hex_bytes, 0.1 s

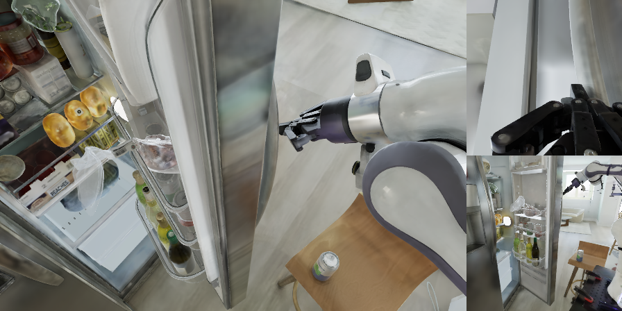R 97 432 401, -58 67 48, -63 0 -77, 0. Camera 1710, 0 79 61, 100 0 0

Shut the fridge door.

7F38C6814802811800FF3
